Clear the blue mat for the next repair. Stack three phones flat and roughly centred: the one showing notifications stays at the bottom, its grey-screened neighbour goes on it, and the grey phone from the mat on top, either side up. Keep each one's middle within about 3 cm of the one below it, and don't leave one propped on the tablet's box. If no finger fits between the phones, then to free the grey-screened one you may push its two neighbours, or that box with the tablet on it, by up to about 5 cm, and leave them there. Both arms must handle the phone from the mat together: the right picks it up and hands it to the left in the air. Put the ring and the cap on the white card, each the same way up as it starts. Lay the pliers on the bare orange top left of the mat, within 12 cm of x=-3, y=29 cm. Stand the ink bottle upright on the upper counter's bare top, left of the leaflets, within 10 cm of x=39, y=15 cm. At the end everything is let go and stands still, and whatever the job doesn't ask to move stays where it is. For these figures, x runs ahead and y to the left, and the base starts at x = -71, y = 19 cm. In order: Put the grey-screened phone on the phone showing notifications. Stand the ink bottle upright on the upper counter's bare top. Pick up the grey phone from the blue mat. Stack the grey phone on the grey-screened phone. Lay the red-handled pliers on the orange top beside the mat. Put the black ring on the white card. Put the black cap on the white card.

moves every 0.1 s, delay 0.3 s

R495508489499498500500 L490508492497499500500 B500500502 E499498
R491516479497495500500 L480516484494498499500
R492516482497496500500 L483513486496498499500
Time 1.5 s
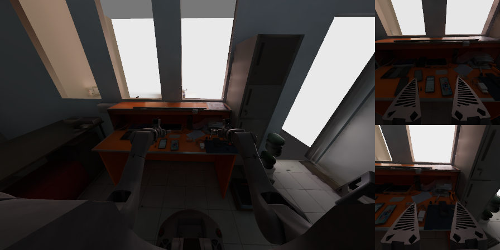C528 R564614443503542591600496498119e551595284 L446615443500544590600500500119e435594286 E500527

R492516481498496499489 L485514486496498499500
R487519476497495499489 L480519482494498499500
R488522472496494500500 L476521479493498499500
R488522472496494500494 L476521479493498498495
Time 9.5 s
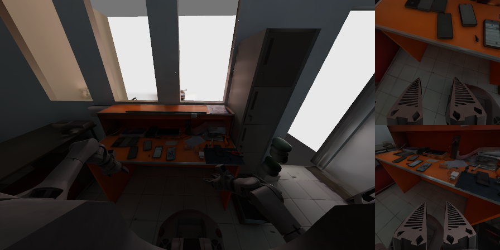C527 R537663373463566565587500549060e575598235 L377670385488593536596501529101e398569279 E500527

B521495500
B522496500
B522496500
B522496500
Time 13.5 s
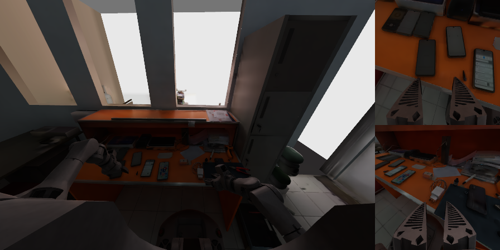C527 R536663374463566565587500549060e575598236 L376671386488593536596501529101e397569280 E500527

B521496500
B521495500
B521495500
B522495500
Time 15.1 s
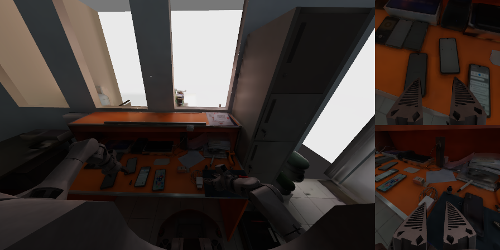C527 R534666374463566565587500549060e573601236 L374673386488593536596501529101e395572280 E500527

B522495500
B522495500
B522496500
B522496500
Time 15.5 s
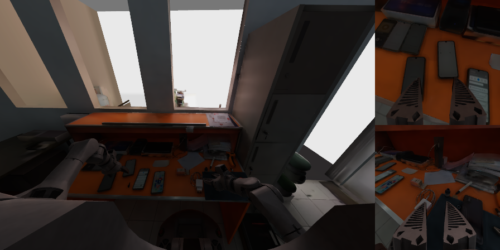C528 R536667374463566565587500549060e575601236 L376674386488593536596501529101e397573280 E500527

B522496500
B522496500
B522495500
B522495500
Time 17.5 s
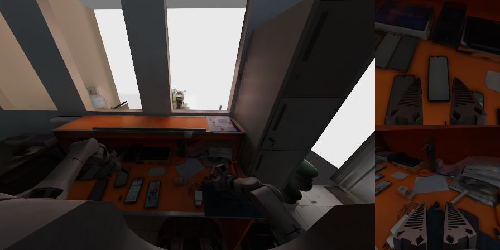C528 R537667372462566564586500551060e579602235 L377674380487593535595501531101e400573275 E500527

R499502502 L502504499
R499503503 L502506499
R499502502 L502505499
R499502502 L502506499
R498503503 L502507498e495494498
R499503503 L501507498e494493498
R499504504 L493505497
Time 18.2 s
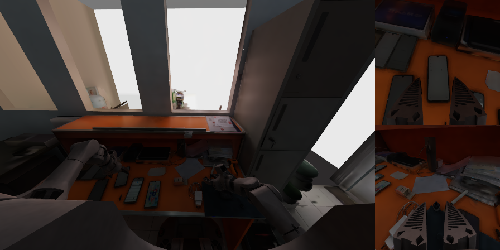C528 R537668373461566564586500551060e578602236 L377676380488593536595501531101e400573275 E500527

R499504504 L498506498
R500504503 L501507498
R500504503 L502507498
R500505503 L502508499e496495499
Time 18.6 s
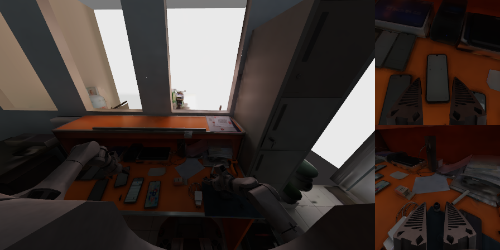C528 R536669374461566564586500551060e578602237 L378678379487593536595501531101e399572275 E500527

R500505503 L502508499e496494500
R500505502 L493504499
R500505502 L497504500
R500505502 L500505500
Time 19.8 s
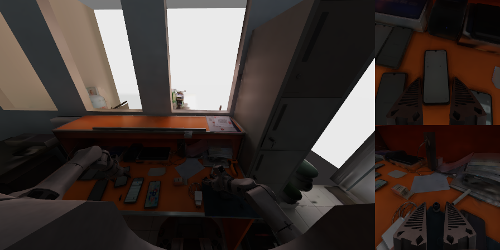C528 R535672375461566564586500551060e577602238 L379684379488593535595500531101e398570275 E500527

hold
R499506501 L501499500
R499510502
R499509503 L501499500
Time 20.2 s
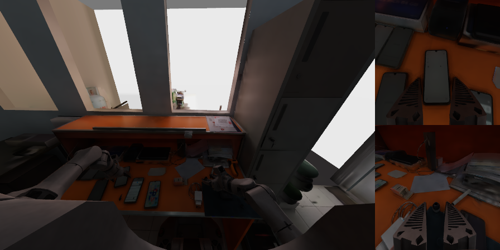C528 R535672375462566564586500551060e577602238 L379684379487593535595501531101e398569275 E500527

R499507503 L500499500500500499494
R499506502 L500499500500500499494
R500506502 L499499500500500500488
R500505502 L500499500500501500488
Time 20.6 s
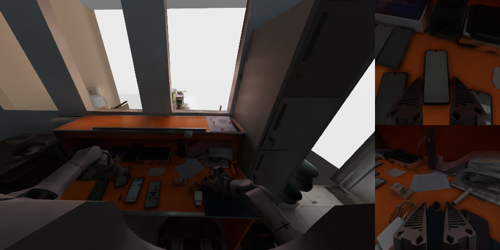C528 R535676376462566564586500551060e576602239 L379684379488593536595500531098e398569275 E500527

R499505502 L501499500500501500488e497493502
R499506501 L501500500500500500488e497493503
R500504501 L499499500500500500488
R500502501500500500494 L499500500500500500488
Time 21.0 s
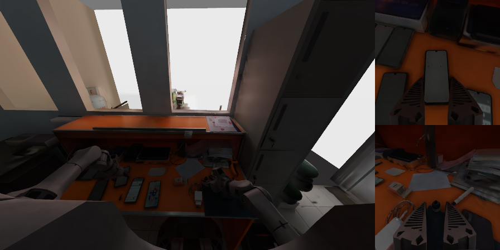C528 R534678376462566564586500551060e576603240 L379684379488593536595501531081e397569275 E500527

R500500501500500500494 L499500500500500500494
R500500500500500500488 L499500500500500500494
R500500500500500500488 L499500500500500500494
R500500500500500500488 L499500500500500500504
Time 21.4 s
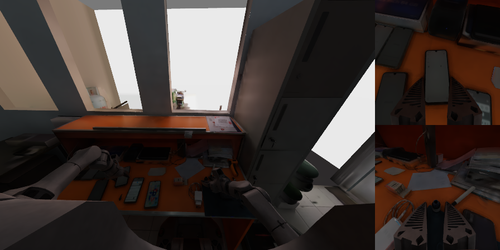C528 R534679377462566564586500551054e575603240 L379684379488593536595500531080e397567276 E500527

R500500500500500500488
R500500500500500500488
R500500499500500500488
R500500499500500500488
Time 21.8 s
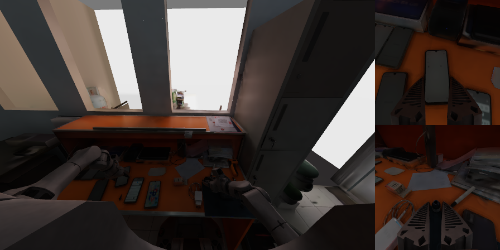C528 R534679377462566564586500551032e575603240 L379684379488593536595500531080e397567276 E500527

R500500500500500500488
R500500500500500500488
R500500499500500500488
R500500499500500500494
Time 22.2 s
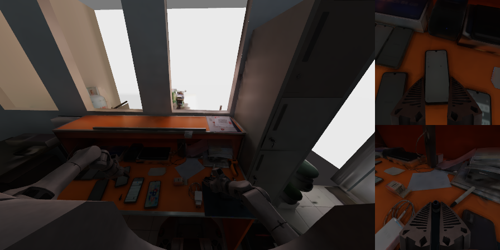C528 R534679377462566564586500551025e575603240 L379684379488593536595500531080e397567276 E500527

R500500500500500500494
R500500500500500500494
R500500500500500500504
hold
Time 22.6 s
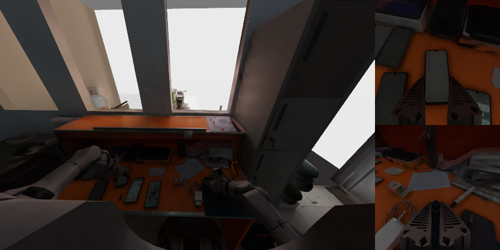C528 R534679377462566564586500551024e575603240 L379684379488593536595500531080e397567276 E500527

hold
R500484500 L500485499
R500468501 L501471498
R500461503 L508476492500503501500
R499463504 L516489484499505501500
R499462506 L520496480499505501500
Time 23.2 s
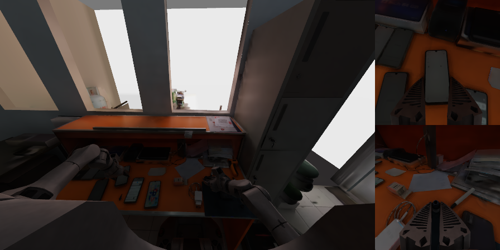C528 R534673377462566565586499551024e576603241 L380678379489593536595500531080e396567273 E500527

R498462510 L520499480499505501500e491496480
R497462512 L523503479499505500500e490493482
R496462513 L516501480500504501500
R498475509 L509501487
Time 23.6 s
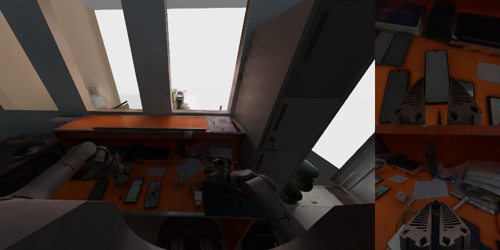C528 R534659379462567564586500551024e577603244 L389674373491593536597499525080e394568267 E500527

R497476511 L512502486500503501500
R496470513500499501500 L517500484500504501500e493492487
R493462516 L523502480500505500500e492490487
R496475511 L509501487500503501500
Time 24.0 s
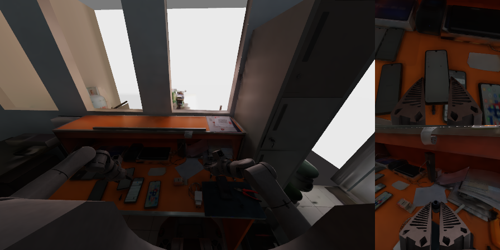C528 R533649383462567564586499551025e577603251 L394674367492593537598501520080e392567261 E500527

R494476511 L511501487499503501500
R492471512 L517500485500504501500
R492463515 L522501481500505500500
R494475510 L513502486e495492494
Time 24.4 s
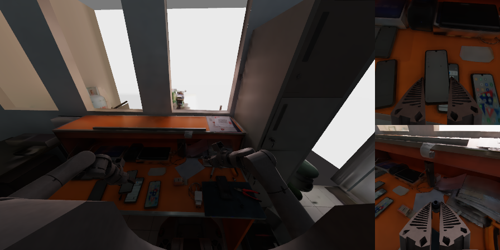C528 R532638388462567564586499551025e576602260 L401674362494593537599501515080e390565256 E500527

R494475510500498500500 L510505490e496493498
R494471512e549475541 L509506491500501501500
R503466518e551467548 L514508488499502500500
R505474513e540472538 L509507491
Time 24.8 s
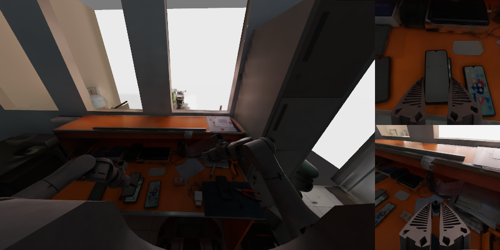C528 R528627392459565564584501554025e579599270 L407675357495593538599501510080e389564253 E500527

R507466517e531471539 L505506495
R506460521e522470539 L503507497
R505459524 L503508496
R502474515 L502506497
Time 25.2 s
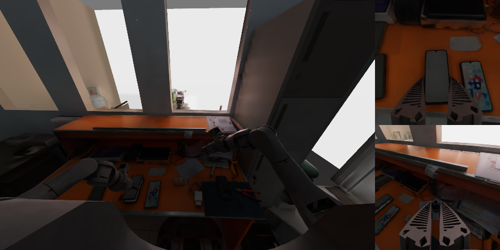C528 R526619395459567562584502554025e589591281 L411677354497593537600500508080e389565252 E500527

R499476512e507482520 L502505498
R496473513e508476525 L501505499
R500463522 L500505499
R500474514 L500503500
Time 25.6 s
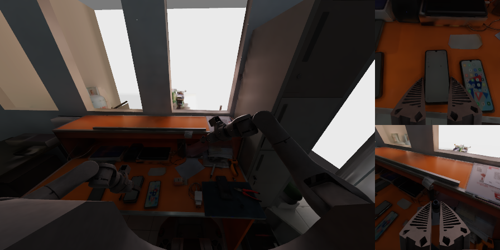C528 R525608401460567562584500554025e593583293 L412679353496593537600501508080e390566252 E500527

R494479515e504479518
R491479521499500500500e501474523
R497468531501503501500
R496477519
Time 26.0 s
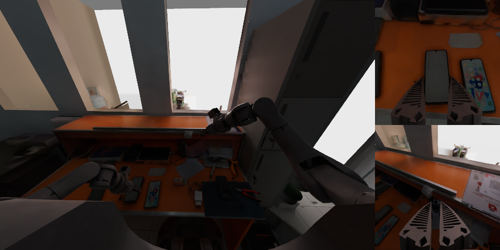C528 R523599407460567562584500554025e593575302 L413680353496593537600501508080e390566252 E500527

R490488519500502501500
R488492527500503500500e495478517
R487487534501504500500e494473520
R497483525502504501500
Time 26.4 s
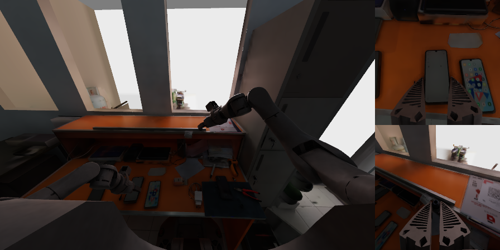C528 R522592416462567564586500551025e591567310 L413681353496593537600500508080e390566252 E500527

R493490523501504501500
R490500529500504500500e487483514
R486500534500505501500e483480515
R494491525501504501500
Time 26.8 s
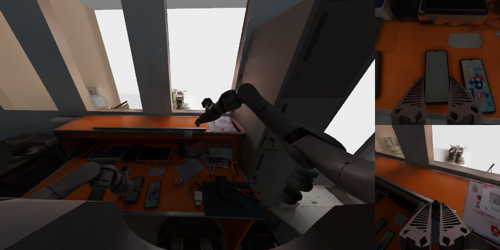C528 R518589427466567566589500546025e587560315 L413681353496593537600501508080e390566252 E500527

R490495523501503501500
R488502529501504500500
R486502529500504501500
R488499520500503501500
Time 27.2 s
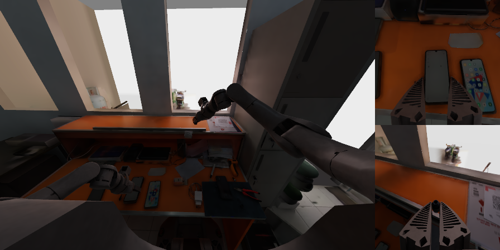C528 R515591438470567568591500541025e580555320 L412681353496593537600501508080e390566252 E500527

R492503515
R493508512
R495508510
R496505508
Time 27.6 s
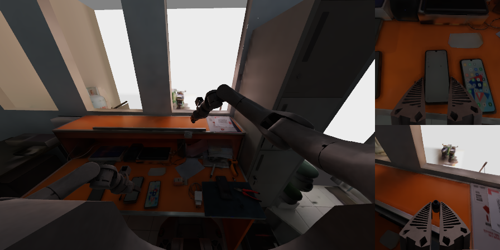C528 R511593447473567569593499537025e573552322 L412681353496593537600501508080e390566252 E500527

R496504507
R497503506
R497503505500501501500
R498502504
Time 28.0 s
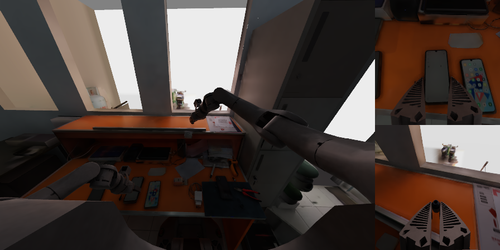C528 R509597451473567569593500536025e569551323 L412681353496593537600501508080e390566252 E500527

R497503504
R498503504
R498501503
R499499502
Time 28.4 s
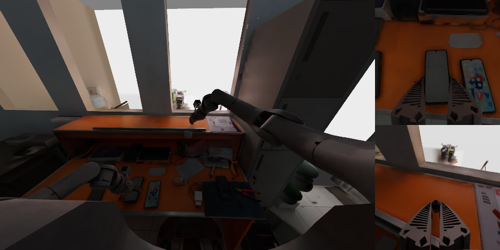C528 R509599452474567569593500536025e567550323 L412681353496593537600501508080e390566252 E500527

R499498501
hold
hold
hold
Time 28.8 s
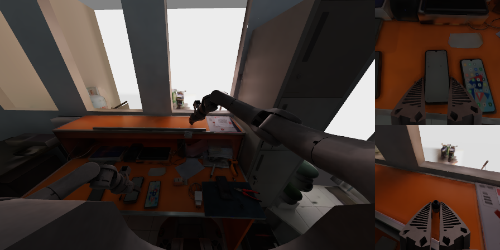C528 R508599453474567569593500535025e566550323 L412681353496593537600501508080e390566252 E500527

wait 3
R500503500
R500505500
R500505499
R500506498
R500507499
R500506499
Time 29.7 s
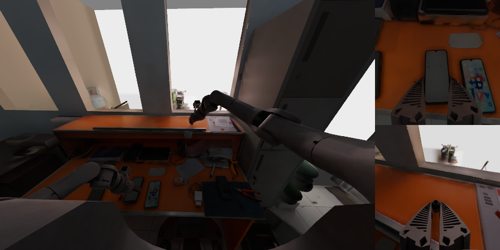C528 R508600453473567570593500536025e566550323 L412681353496593537600501508080e390566252 E500527

R500506499
R500507499
R500507499
R500507499
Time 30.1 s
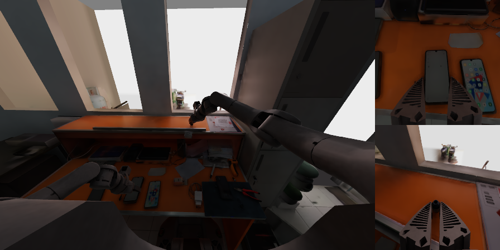C528 R508601453473567570593500536025e566551323 L412681353496593537600501508080e390566252 E500527

R500500500
R500500500
hold
hold
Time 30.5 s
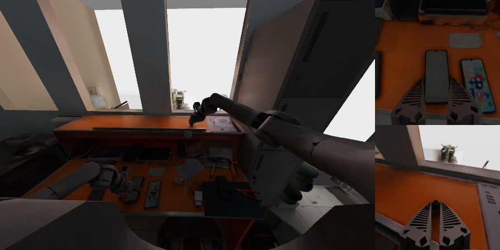C528 R508602454473566570593500536025e566551323 L412681353496593537600501508080e390566252 E500527

R500501499500500500538 L500501500
R500501499500500500538
R500501499500500500522 L500501500500500500520
L500501500500500500520
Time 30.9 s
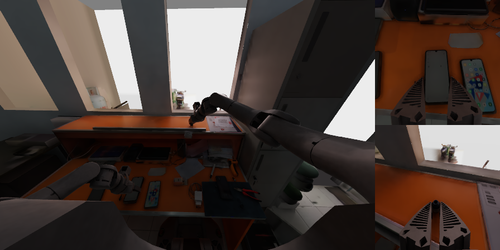C528 R508602454473567570593501536040e566551323 L412681353496593537600501509080e390566252 E500527

L500501500500500500513
hold
hold
hold
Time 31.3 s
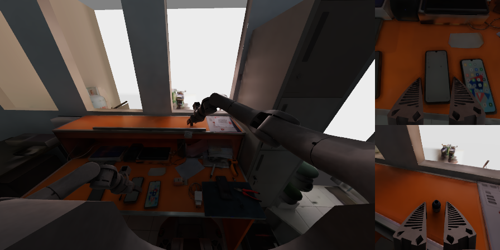C528 R508602454473567570593500536061e566551323 L412681353496593537600501509098e390566252 E500527

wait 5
R504488490
R507476481
R511474469
R513475461
R513487460500498499500
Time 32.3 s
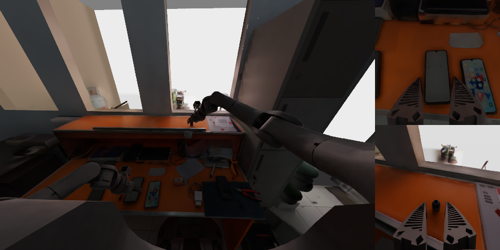C528 R509597450473566570594501535061e570553322 L412681353496593537600501509098e390566252 E500527

R511498462500497499500
R511503464
R511504464499498499500
R510506463499497499500e532508484
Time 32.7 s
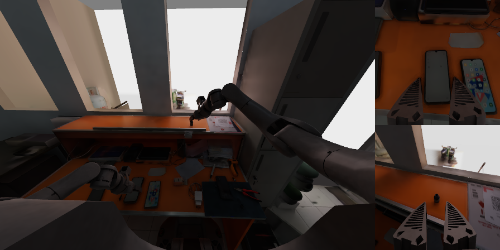C528 R514588436472566570593500537061e580558318 L412681353496593537600501509098e390566252 E500527

R510506465e536504483
R516507469
R515512468499500500500
R514514468498500500500
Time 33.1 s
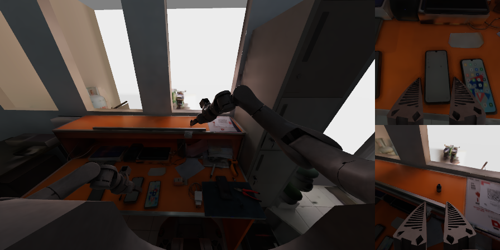C528 R518589421470566569592500539061e590563312 L412681353496593537600501509098e390566252 E500527

R514518470497501499506e530499481
R514522472497503499506e530496481
R518519477498504499500
R516524477496504500505
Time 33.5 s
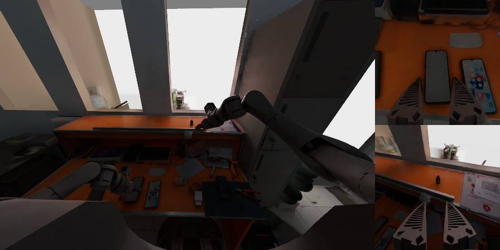C528 R523595408471568567592500540063e601566305 L412681353496593537600501509098e390566252 E500527

R515530477495504500505
R515529480496504500500e519497482
R514529479496504500505e520494483
R516525481496505499500
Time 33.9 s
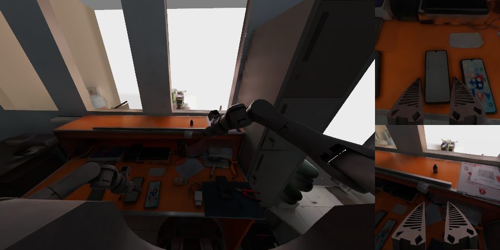C528 R530603400476571566594501534070e610566298 L412681353496593537600501509098e390566252 E500527

R515527481496505499500
R514530479496504500505
R515531479496504500505
R514531479496504499500e513496485
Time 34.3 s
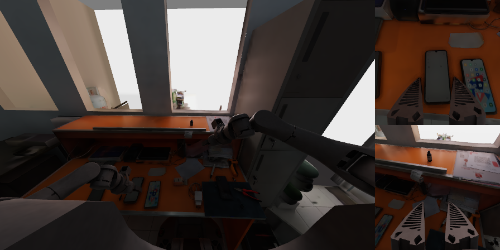C528 R536614392481575564596501528074e616566291 L412681353496593537600501509098e390566252 E500527

R514530479496504499505e512494486
R516523485497505500500
R515526482496505500500
R514530479496504499505
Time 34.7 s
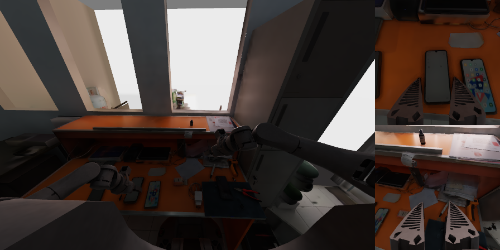C528 R542626384485578561597501522080e620566284 L412681353496593537600501509098e390566252 E500527

R515530479496504499500
R515530479496505499500
R515530479496505499505
R515529480496505500500
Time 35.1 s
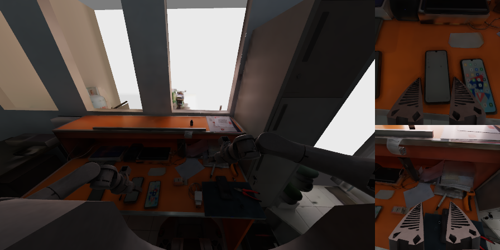C528 R549637377490581558599501516085e623566279 L412681353496593537600501509098e390566252 E500527

R515529480496504500500
R515530479496504499500
R515531479496505499500
R516530479496505499500e504499490
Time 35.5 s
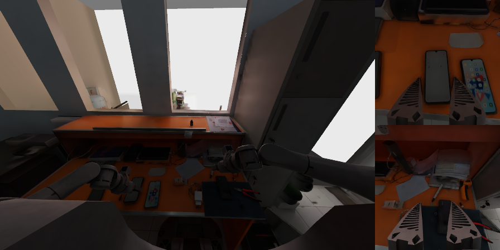C528 R555648370494584554600501510089e625567273 L412681353496593537600501509098e390566252 E500527

R515531480496504499507e504499489
R513527486498503500507
R511527484498503500500
R508520486
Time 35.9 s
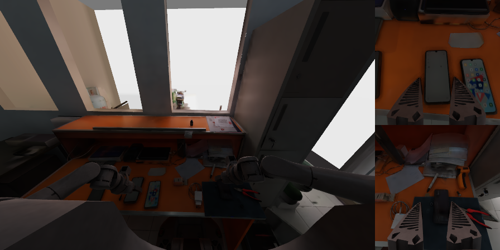C528 R560659362498587550600500504092e626567269 L412681353496593537600501509098e390566252 E500527

R505517490
R504517491
R504516491
R503513492
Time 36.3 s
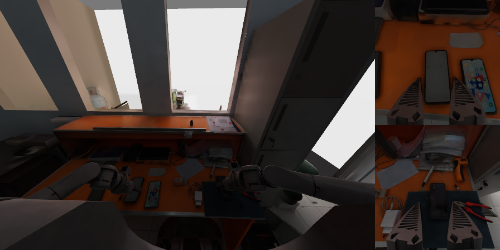C528 R563667358499587549600500501095e627568265 L412681353496593537600501509098e390566252 E500527

R503511494
R503509495
R502508495
R502508495
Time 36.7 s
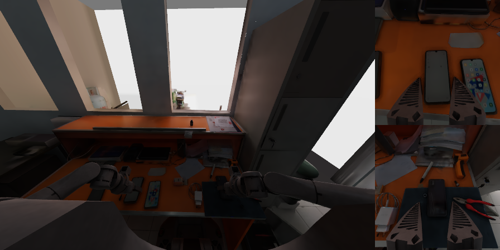C528 R565672355500587549600500501095e627569263 L412681353496593537600501509098e390566252 E500527

R502508495
R502508496
R501506497
R500503498
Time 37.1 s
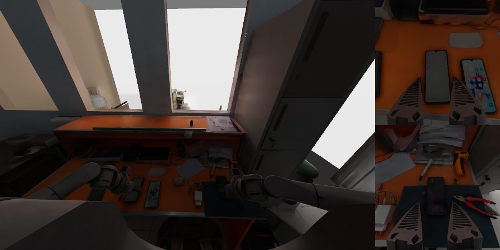C528 R565674354500587549600500501095e627569262 L412681353496593537600501509098e390566252 E500527

R499502499
R500502499
R500502499
R500502499
